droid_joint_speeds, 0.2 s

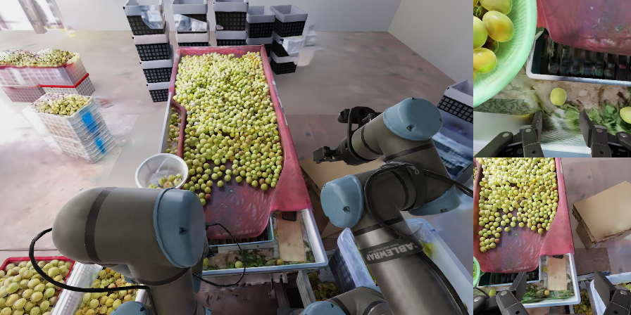R joints -73 -54 -111 -77 84 16, 377 -304 583, 49 2 -87, -1 -100 -3, 88. L joints -92 -103 -160 0 91 -11, 270 111 96, 14 0 -99, 16 -99 2, 53. Camera -81 -9 1083, 68 -2 -73, 0 -100 2

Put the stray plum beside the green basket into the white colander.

[0.00, 0.00, 0.00, 0.00, 0.00, 0.00, 0.00, 0.00, -0.69, 0.02, 0.67, 0.00, 0.00, 0.40]
